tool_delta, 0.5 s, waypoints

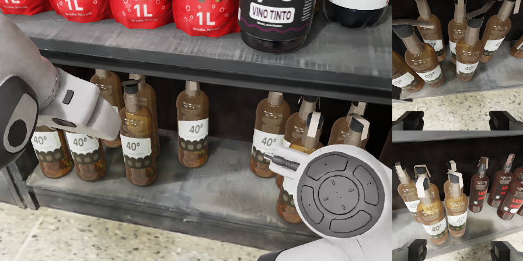R 219 445 407, 36 66 66, 88 1 -48, 62. L -208 452 532, 15 89 44, 95 0 -31, 61. Camera 719, 0 65 76, 100 0 0

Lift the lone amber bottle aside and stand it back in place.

R508413579485562506502 L561518580499542500502
